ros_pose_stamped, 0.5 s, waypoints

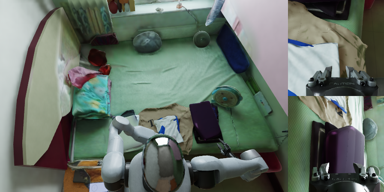R 250 -582 116, 87 27 -41, 43 1 90, 64. L 259 -207 65, 10 -50 -86, -98 -20 0, 37. Camera -23 49 1462, 49 1 -87, -2 -100 -2
right_pose: {position: {x: 0.2498, y: -0.5823, z: 0.1156}, orientation: {x: 0.538, y: 0.645, z: 0.455, w: 0.295}}
right_gripper: {position: 0.0641}
left_pose: {position: {x: 0.2590, y: -0.2071, z: 0.0648}, orientation: {x: 0.749, y: -0.608, z: 0.204, w: 0.166}}
left_gripper: {position: 0.0365}

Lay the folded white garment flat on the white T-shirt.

right_pose: {position: {x: 0.2360, y: -0.5913, z: 0.2013}, orientation: {x: 0.540, y: 0.642, z: 0.454, w: 0.300}}
right_gripper: {position: 0.0750}
left_pose: {position: {x: 0.2591, y: -0.2072, z: 0.0649}, orientation: {x: 0.749, y: -0.608, z: 0.204, w: 0.167}}
left_gripper: {position: 0.0350}
